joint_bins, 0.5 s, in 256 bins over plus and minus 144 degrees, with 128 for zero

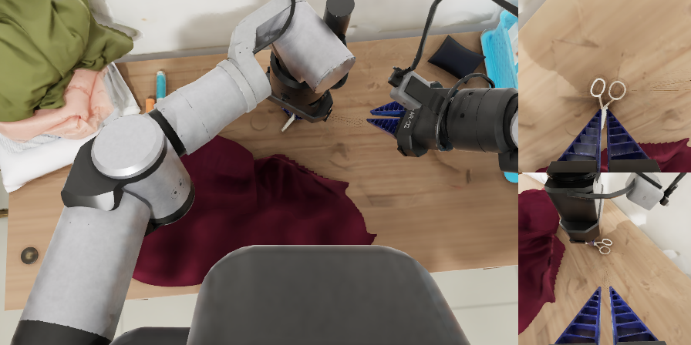R joints -47 -81 52 -106 65 -36 41, 416 -165 73, 31 69 -66, 91 -42 0, 14. L joints -88 10 -61 -44 70 86 67, 444 -35 14, 6 -2 -100, -50 -87 -2, 9. Camera 119 1 862, 25 3 -97, 0 -100 -3

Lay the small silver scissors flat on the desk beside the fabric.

128 128 128 128 128 128 128 39 128 127 128 129 128 128 129 60
